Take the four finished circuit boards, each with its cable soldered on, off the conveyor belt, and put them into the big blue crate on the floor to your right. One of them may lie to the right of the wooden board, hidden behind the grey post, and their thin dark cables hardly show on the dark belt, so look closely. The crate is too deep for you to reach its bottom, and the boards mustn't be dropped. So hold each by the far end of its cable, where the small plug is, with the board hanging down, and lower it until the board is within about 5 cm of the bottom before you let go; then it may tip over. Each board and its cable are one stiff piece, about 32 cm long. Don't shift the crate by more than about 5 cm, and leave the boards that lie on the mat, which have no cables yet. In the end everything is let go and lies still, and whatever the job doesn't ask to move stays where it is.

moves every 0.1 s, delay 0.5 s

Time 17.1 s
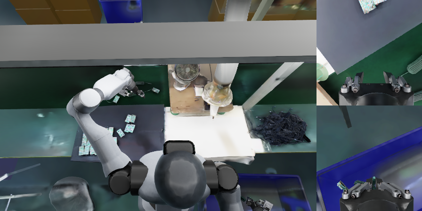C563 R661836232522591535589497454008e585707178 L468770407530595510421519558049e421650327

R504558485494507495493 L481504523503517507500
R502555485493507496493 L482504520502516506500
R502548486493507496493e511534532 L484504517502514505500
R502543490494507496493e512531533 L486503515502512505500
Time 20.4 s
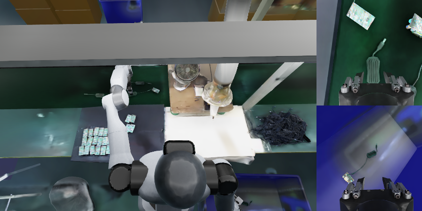C563 R665897211550586494562460432044e587752208 L443789427504600501478500598049e445676344

R498497501 L503502500500500500460
L502500500500500500464e496502499
L502500500500500500477e495502499
L502501499500499499477
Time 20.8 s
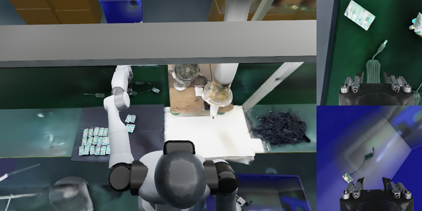C563 R662883212551586495561460432044e584741195 L443794427504600501478500597049e446680344

L500501499499500500477
hold
hold
hold
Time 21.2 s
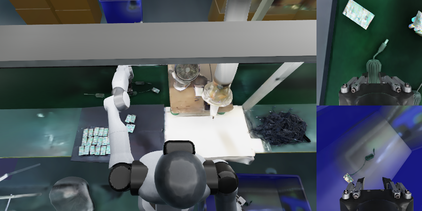C563 R662881213551586496562460432044e584739194 L443794427503600502478499598024e446681344

hold
hold
hold
hold
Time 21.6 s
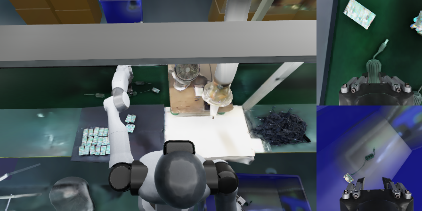C563 R662882213551586496562460432044e584739194 L443795427503600501478500598024e445682344

hold
R498494505502497500500 L500493500
R495489510503495501500 L500486500
R490480517505490502500 L501471500501498499490
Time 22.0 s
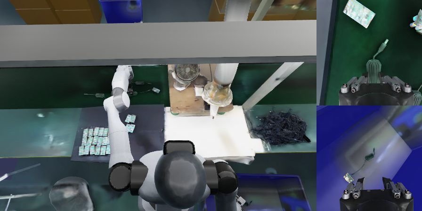C563 R662882213551586496562460432044e584739193 L444794427504600501478500598024e445682344

R486474525508486503500e514463479 L501463498
R481464530510482504500e520452476 L513456491500491495490
R478457536511478504500 L524456482499484492490
R474453539512477504500 L531465476498480489490
R474452541512477505500 L536474472498478488490
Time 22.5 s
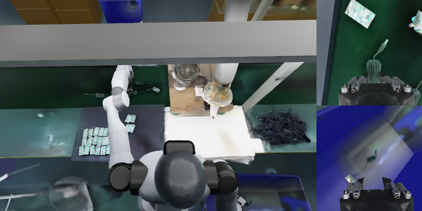C563 R660878215550587501565463434044e584735191 L444791427504600501478500597024e444678344

R474451541512477505500e522453492 L536484468497477488490
R475451540512477504500e523456496 L538486467497477488490
R472452538511477504500 L537489467496477489490
R472451538510478503500 L538490466496477490490e482478481
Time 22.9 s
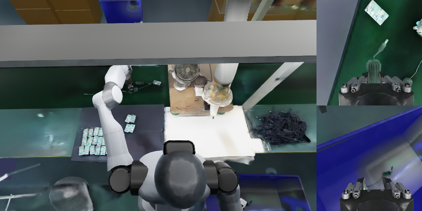C563 R652863228542587527583476449044e590717182 L450774423512599502460502592024e438662339

R474450538510478502500 L537492466495477490490e491477483
R473450539511477503500 L532495464494477492490
R473451537510478502500 L530496464492477493490
R473451537510478501500e507479503 L534494463492478492490e502479487
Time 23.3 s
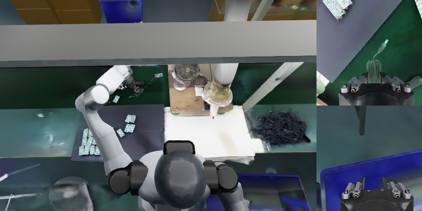C563 R641843244522582552596490476044e597699179 L464767413526596507431514571024e427650331

R471451538510478502500e503484502 L534492465491478493490e509476489
R474451538511479501500 L528494463489478495490
R473450538511478500500 L529492465488478495490
R471451538511477500500e501499500 L529491465487478496490
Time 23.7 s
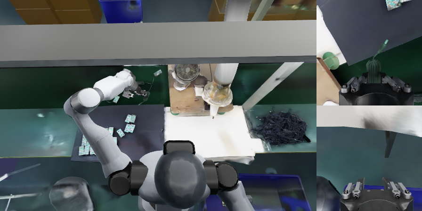C563 R629822259499573568600495506044e603686180 L479764401536592512413529540024e422642323

R470451538511478500500e495508497 L528489466487479496490
R474450540512480500500 L528488466486480496490
R472450539512479500500 L528486467484480497490
R470452537512478499500e508519503 L528485468484481497490e504492495
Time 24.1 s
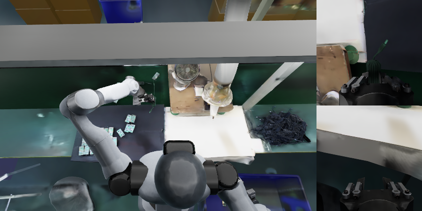C563 R617802274475562574593495535044e606679182 L493761388543589513410543503024e423635319

R469452536513478499500e504529501 L527483470484482498490e501495495
R472449540515479498500 L528482469482481497490
R470450538514479498500 L528482471482482498490
R469451536513479498500e527526518 L526483470482483499490
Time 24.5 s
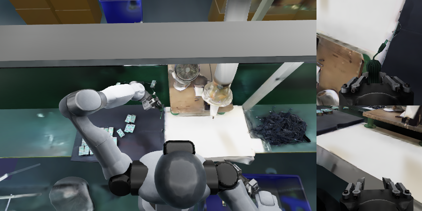C563 R605782289452550572578488561044e608680183 L506756375546588509419546464024e427629316

R468451534514478497500e528534522 L525482472481483499490
R469449536516479497500 L524482472481483499490
R469450533515480497500 L524482474481483499490
R470451531514480497500 L524481473480484500490e499503503
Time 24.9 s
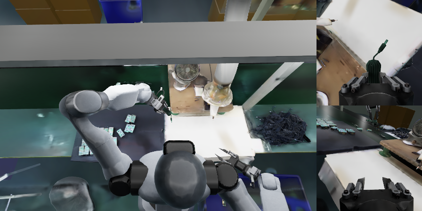C563 R592762303431538562557475578044e614687187 L518749363549587500437536432024e429626315

R473455527513482496500e538515546 L521483476482487500490e498504504
R476460524512484496500e533513546 L520484479484488499490
R480467519510487498500 L515488483487490500490
R484473516508489498500 L512491485489492500490
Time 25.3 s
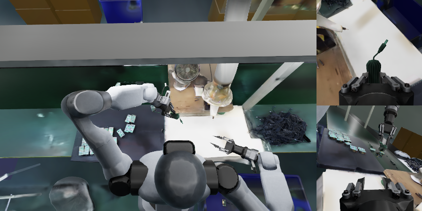C563 R579742317416529546531457585044e627696198 L529742351554584489459514410024e431624314

R489481511506492498500 L509494488492495500490
R492487508505494498500 L506496492494497501490
R497494504502497499500 L503498495497498501490
R500498502
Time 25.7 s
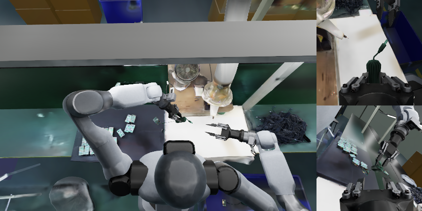C563 R568724327408525529510442581044e641700215 L538735343558579480479491403024e431625315

hold
hold
hold
R493502501
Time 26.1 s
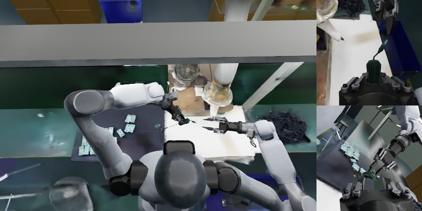C563 R564717331405524521500435576044e647699226 L541732339560576476486480403024e432625316

R487503503
R478506503
R473507504
R474507502500499500492e504502510
R478506502500499500492e503503509
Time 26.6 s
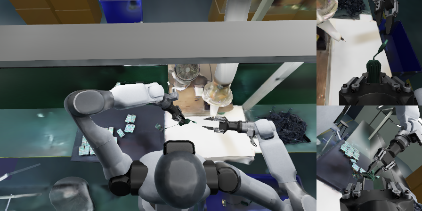C563 R563716332405525521500435576044e648699227 L542732339560576476486480403024e432625316

R484504503500500501490
R488503501500500500494
R493502500500500500465
R496501499500499500467
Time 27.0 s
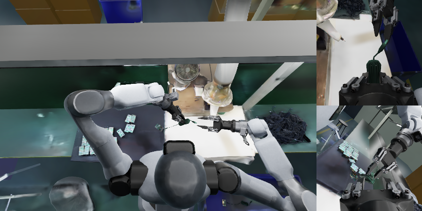C563 R555718333405525521500435576043e649698231 L542732338560576476486480403024e432625316

R499501499500499500479
R500500500500500500492
R500500500500500500492
R500500500500500500492
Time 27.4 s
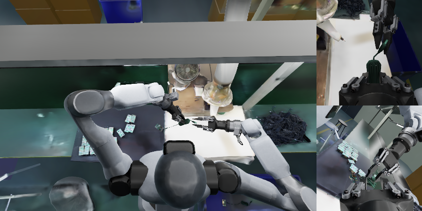C563 R549720334405524522501435576027e650698233 L542732338560576476486480403024e432625316

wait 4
L500500500500500500517
L500500500500500500517
L500500500500500500514
hold
hold
hold
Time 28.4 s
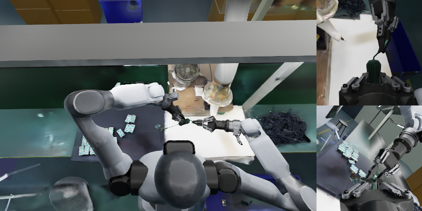C563 R549720334405524521500435576008e650698234 L542732339560576476487480403024e432625316

hold
R506499497500502499492 L496497502500500500510
R513497494500503498492 L493493504500500500510
R524492488500506496492 L487488508501501500507
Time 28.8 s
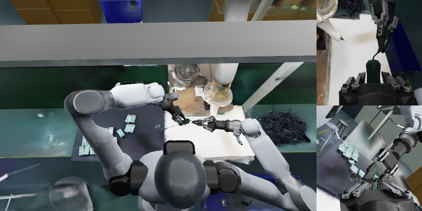C563 R549720334405524521500435576008e650698233 L542732338560576476487480403039e432625315

R532490485499509494492 L482486510502502501500
R544488480500513492492 L476492515506505502500
R552487476500516490492 L470499518510509503500
R557486475500519488492 L469508518512511504500
R558487474500519486492e455493452 L470515518514513505500
R559486473499520485492e456482456 L470519517513515505500e494504501
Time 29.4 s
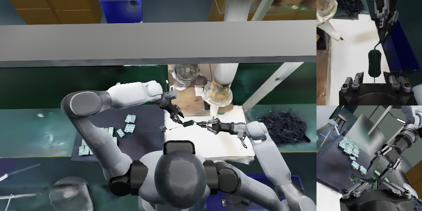C563 R556719331408529527502436577008e644703223 L538729339559576475484481403049e430624313

R560486470498521483492 L470519517513515505500e492506502
R559484469498520482492 L471519517513515505500
R559483469498520482492e459475471 L471519516512515505500
R558484468497519483492e459465472 L470519516512515505500
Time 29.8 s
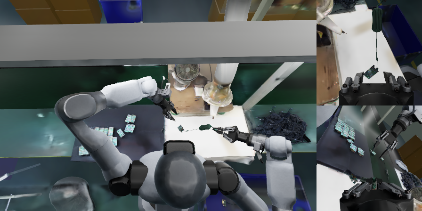C563 R578714321422542546510436576008e628709203 L526730346551583479470494405049e427623310

R558485465496518483492 L470519517512515505500
R557489462495516484492 L469518517511516506500
R556491461495516486492e464470485 L469518517511516506500
R555500458494516490492e465470488 L468518518510516506500e491508503
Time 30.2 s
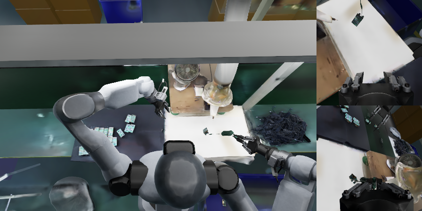C563 R603709310450559564516434573008e612704188 L513738352539591486448509415049e425624310

R553505457494515493492 L467519517509517507500e490510504
R550515458494514497492 L468519518509517507500
R547522458494514499492e479480496 L468518519509517507500
R541532459495514502492e478478496 L466517519507517507500
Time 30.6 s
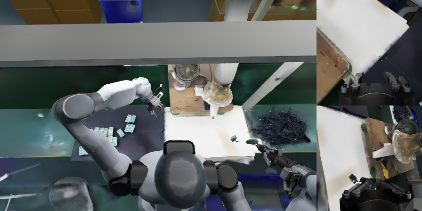C563 R626704296482570569518433572008e598694179 L500745360528596494428517433049e424624309

R537540458495514504492 L466516519506517507500
R530547464497513506492 L466515520506517507500e486514503
R526551469498513508492e495496500 L466515519506518507500e484516503
R519557472499512509492e496492500 L468514519504519506500
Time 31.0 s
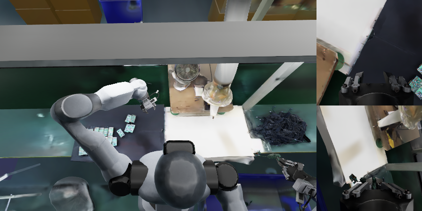C563 R648708280503576564527437573008e588687175 L486752367517599503411516457049e421627310

R514561471497512509492 L468512519503519506500
R508563476498512509492 L466512521502518507500
R505563481500512509492 L466512520501518507500
R502564482500511509492e501508500 L466511521501518507500
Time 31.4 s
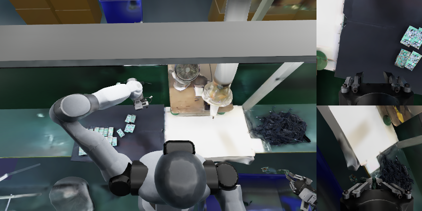C563 R663725265511581558544444570008e583685174 L471758375507599510401508485049e418631311

R500564482500511508492e501506500 L467510522500518507500e510499507
R496566481498511508492 L467509522499519507500e529485512
R494566483499511507492 L460507522499519510500
R493565484500511506492 L459506522498518510500
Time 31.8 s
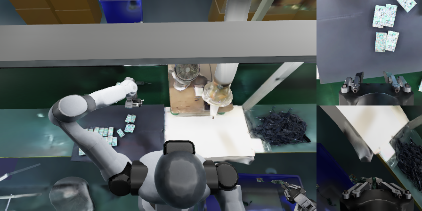C563 R669749255510584553562453562008e582687174 L457763383499599513401497515049e414636313

R492565483500512506492 L464508520496517509500e522501515
R492565483500512506492e501516503 L464507522496517509500
R492564482500512505492e504513503 L463506522496518510500
R491565479498511505492 L464506521496518510500e535503519
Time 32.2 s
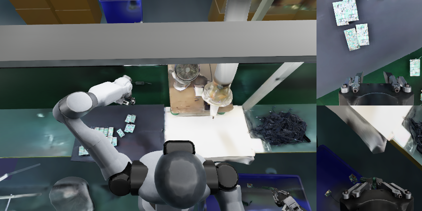C563 R669776248510586550576461552008e582693174 L444767391493599514411487544049e418637317

R491566481499511505492 L467506521495518510500e539505520
R492565481499512504492 L463504521494517511500
R491566479499512503492e507521508 L465505521494517511500
R491565480499512503492e511519509 L467505521494517511500
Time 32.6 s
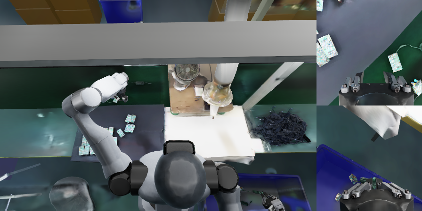C563 R667802241512587549587467538008e581703176 L429769399483598512429480567049e426637323

R490566479498511503492 L469506521493517511500
R491566481498512503492 L468507521493517511500
R491566482498513503492e509532518 L469508521493516511500
R491563482497513502492e511530519 L471509519493515511500
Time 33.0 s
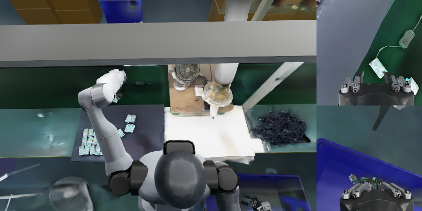C563 R665828234515588545593472523008e581714179 L416771407473596509453479586049e437641330

R491561482496512502492 L474509518494514510500e502530511
R490557484497511502492 L478509515494512509500e499527508
R492552486497511501492 L483511513495510507500
R492546487496510500492 L487510510496508506500
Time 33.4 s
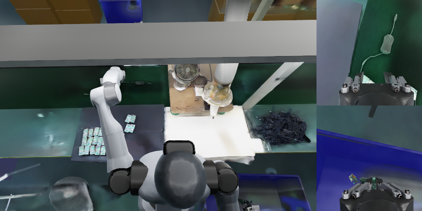C563 R662855226519589541597476507008e584725185 L403774414461592508480483596049e443651337

R491542489496509501492e510523524 L489507508497507505500
R493535490496509501492e511518522 L491505506497506504500
R494530490496507500492 L493504505498504503500
R493525492497506500492 L497502502e494506500
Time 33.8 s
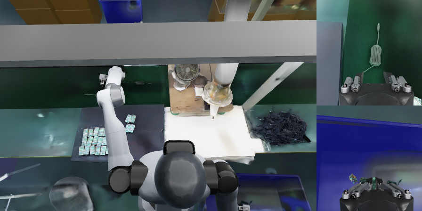C563 R658879220524591533597478491008e586738194 L392777421450586508501492600049e444662341

R494521493497505501492 Le492502499
R498514495498504500492 L502502500
R500510496498503500492 L501501500
R500506497
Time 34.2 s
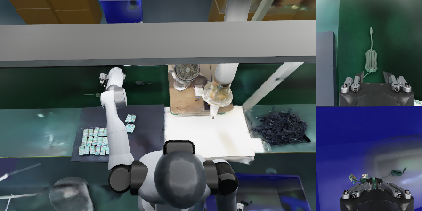C563 R656895216528593525595477480008e589748204 L388780423446584509510497599049e445668343

R502501498
R502499499
R502499499
R502499499
